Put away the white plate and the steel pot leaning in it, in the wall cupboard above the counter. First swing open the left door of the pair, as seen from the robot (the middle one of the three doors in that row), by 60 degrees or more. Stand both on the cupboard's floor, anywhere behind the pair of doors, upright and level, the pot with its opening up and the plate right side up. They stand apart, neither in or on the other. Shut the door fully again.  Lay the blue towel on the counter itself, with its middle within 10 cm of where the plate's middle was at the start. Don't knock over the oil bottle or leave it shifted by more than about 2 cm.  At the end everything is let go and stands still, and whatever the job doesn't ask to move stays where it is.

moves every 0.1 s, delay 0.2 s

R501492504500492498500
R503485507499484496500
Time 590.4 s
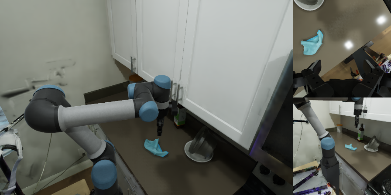C532 R517665438500600502491502400085

R505472514498471492491
R507462519497460489491
R508455524496452487486
R508450527495447485486
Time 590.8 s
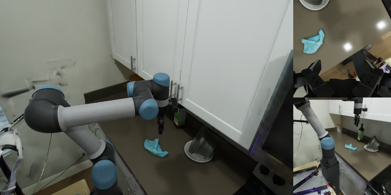C532 R518662439503600501503501400085

R508448529494445484487
R508446530494444484490
R508446531493443484488
R507446532493443483490
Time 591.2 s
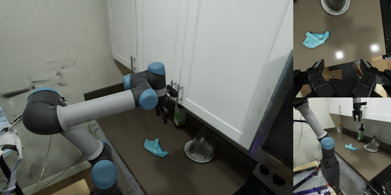C532 R520650445514599501543495410072

R507446533493443483488
R507446533493443483490
R507445534492443482489
R506445535492443482491
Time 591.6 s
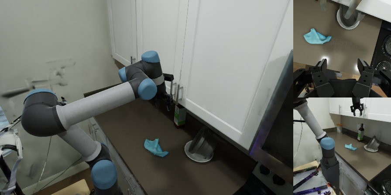C532 R523637452527596505578482440062

R506444536492443482489
R505444537492443481491
R505444537491444481489
R505444538491445481491
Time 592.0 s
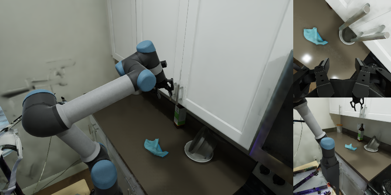C532 R525623460536592514593466484052

R504450534492452483492
R503457530493459486493
R502470521496471490500
R501482514497482494500
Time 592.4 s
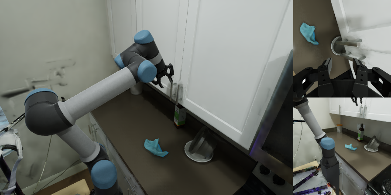C532 R526610469541588525584453527043

R500491508499490497500
R500496505499495499500
R500499503
hold
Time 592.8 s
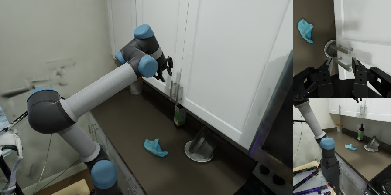C532 R527604473542586530574449544040

hold
hold
hold
hold
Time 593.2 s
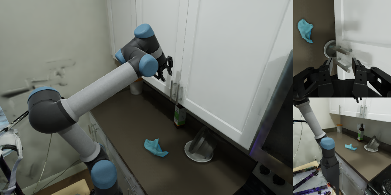C532 R527604473541586530573449545040

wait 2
R505508505
R510516510
R514524514
R517529517
R517530516
R516529514
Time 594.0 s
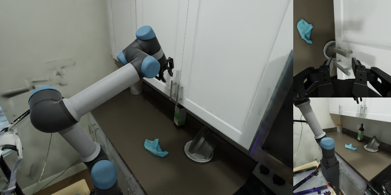C532 R529607475541586530573449545040

R513526511
R511522509
R502517502500501499500
R495513497499502498500
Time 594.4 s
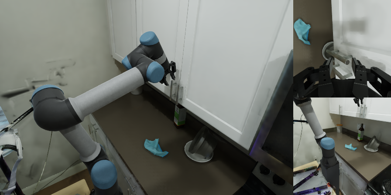C532 R532613479541586530573449545040

R484508490499505497500
R475505485498508497500
R462503480498511496500
R452502476499514496500
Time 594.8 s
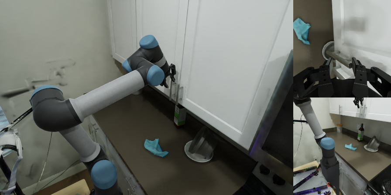C532 R532617479543586529573448544040

R436501473501519497500
R423501470503522498500
R411501471507525499500
R403500473510527500500
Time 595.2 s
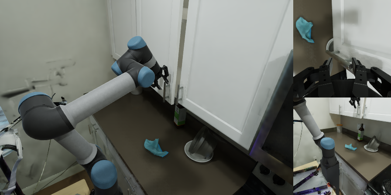C532 R520617474548585523576447536040

R399500478515528502500
R396500483518528502500
R397500490522528503500
R398499496525528503500
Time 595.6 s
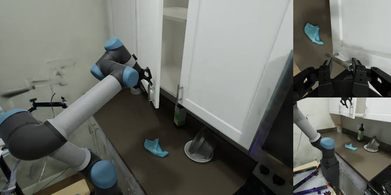C532 R498617469553583519582445515040

R400499502527527503500
R402498507528526503500
R404498514530524502500
R405497519531523501500
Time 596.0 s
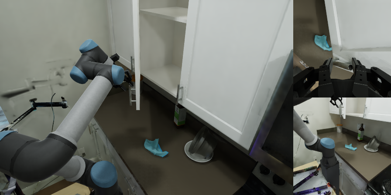C532 R473617469556580522583447484040

R404496526534522500500
R403496532535522500500
R403495538536520499500
R404495543536519498500
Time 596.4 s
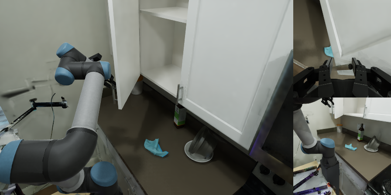C532 R450616474561574530577455455040

R413495544533515498500
R421495544530513497500
R435496539525509497500
R446497535520507498500
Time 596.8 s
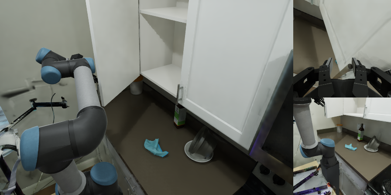C532 R428615485568562539567469432040

R458498528516505498500
R467498524512504498500
R478498516508502499500
R486499511505501499500
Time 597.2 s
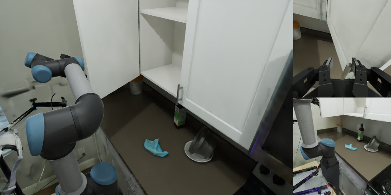C532 R415614494572553544561481423040

R493499506503501500500
R497499503
R499499502
hold
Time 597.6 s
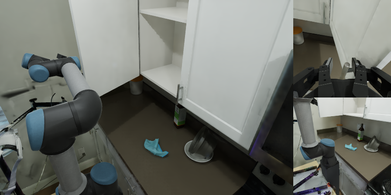C532 R410614497573550546560484422040

hold
hold
hold
hold
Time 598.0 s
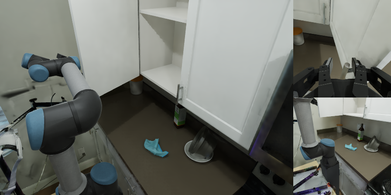C532 R410614497574550546560485421040

R497491498
R494481495
R489476492499497500500
R486473488498495500500
R477482479495484501500
R469492470491474501500
R466503462488466502500
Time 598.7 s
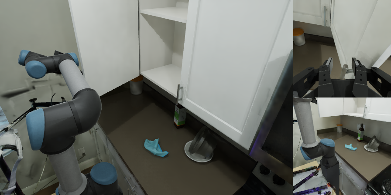C532 R408609496573550547561484422040

R465512457486461502500
R485524454486464500500
R505533452486468498500
R535542453487477494500
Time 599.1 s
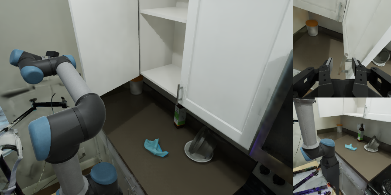C532 R400609488559556558578479441040

R558548455488486491500
R577551460491495489500
R589553464492501488500
R597552468494506487500
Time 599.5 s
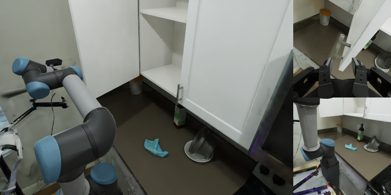C532 R406617477548561563588471462040

R601552471495509487500
R603551476495511487500
R605550480495512487500
R606550486495513487500
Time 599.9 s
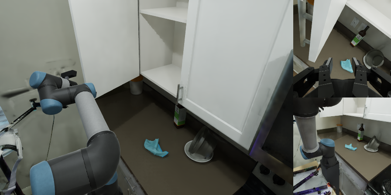C532 R428630469556559558583460461040

R606549491494513487500
R606549498494512488500
R606548504493512489500
R605547513492511490500
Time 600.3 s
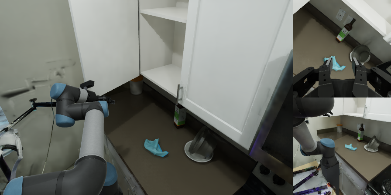C532 R453641465568555549574450455040

R605545520492510490500
R603544528491509491500
R602544534491509492500
R602545534491507492500
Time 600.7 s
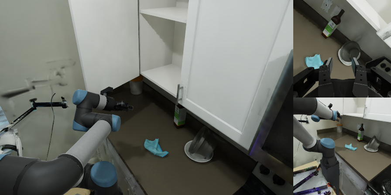C532 R478652468576552539565441452040

R602547532491506492500
R603550526492504490500
R603552520493502489500
R603554511494500488500
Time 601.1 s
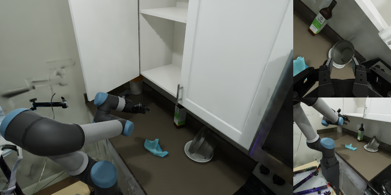C532 R503662476582549530557433452040

R602556504494498486500
R601557495495496485500
R599558489496494484500
R598559484496493483500
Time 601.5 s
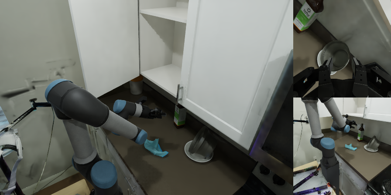C532 R528675480587542527550426456040

R598559481497492483500
R595556481497492483500
R593554482497492484500
R580545487498494487500
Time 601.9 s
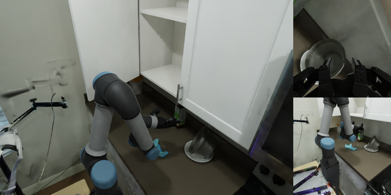C532 R552689476590532531542418461040

R567537492498495490500
R546525495499497494500
R528515497499498496500
R515508498
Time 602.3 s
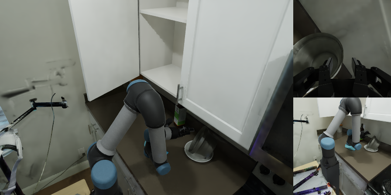C532 R572700473591522535535413465040

R507504499
R503502499
hold
hold
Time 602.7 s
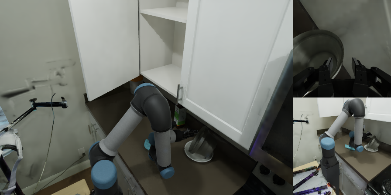C532 R577703472591520536533412466040

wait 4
R512501505500501501500
R524502510
R535504515501502501500
R543506519
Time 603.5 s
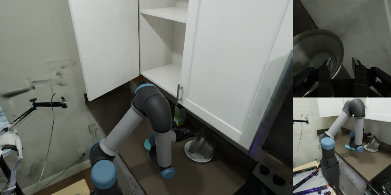C532 R578703472591520536533412466040

R542507519
R539507518
R531506515
R525506512
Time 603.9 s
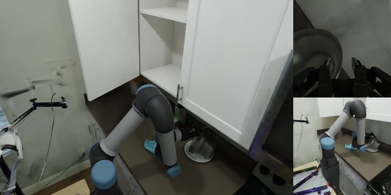C532 R588704475592520535533412465040

R517504509500500501460
R511503507500500501460
R507502505500500501460
R503502504
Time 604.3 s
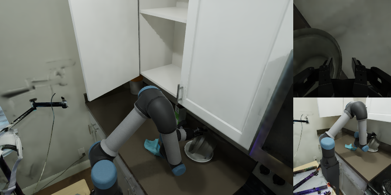C532 R594705478592520535533412465040

R501501503500500501470
R500501502500500500485
R498496501500500500494
R496491499500500500494
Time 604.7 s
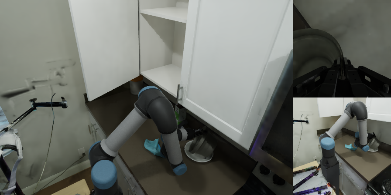C532 R596706478592521535533412465005

R494484497500500500494
R491478495
R490473493
R489471492
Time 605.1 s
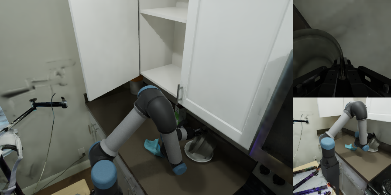C532 R595705478591521534534412465005

R492476493
R494482494
R497488496
R498492497
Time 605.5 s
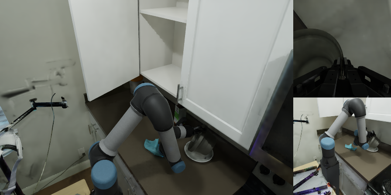C532 R593699477591521535534413465005

R499495498
R500496498
R500497499
R500497499
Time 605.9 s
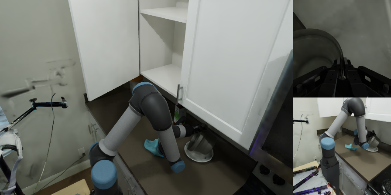C532 R592698477591521535534413465005

hold
hold
hold
hold
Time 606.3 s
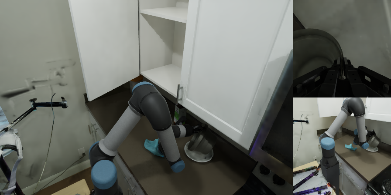C532 R592697476591521535533412465005

hold
R488495500501500502494
R476490500501500504494
R455480499502500508494
R437471500503500511494
R422463500504501513494
R413457500504501515494
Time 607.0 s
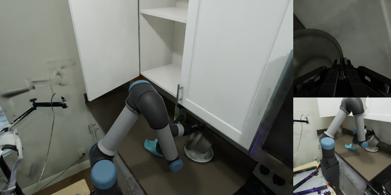C532 R587694476591523535536414464005

R409453500505501516494
R407450500506500517494
R407448501507500517494
R408446502508500518494
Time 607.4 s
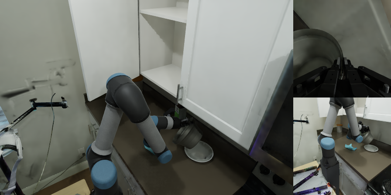C532 R568684477588532535545420461005

R410442503509500518494
R412439504510500518494
R415435505512500518494
R419431506514500518494
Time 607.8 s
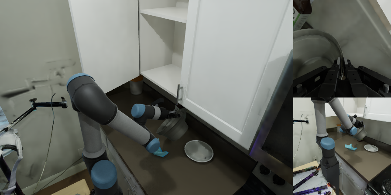C532 R546670478582542538556430455005

R425424509516500518494
R430419511518500518494
R438414516520501519494
R444410520522501519494
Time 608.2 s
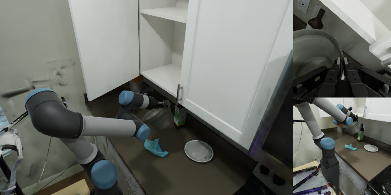C532 R527654481576549543565445448005

R454408528522503520494
R463406535523505520494
R480410547521508521494
R495415557520510521494
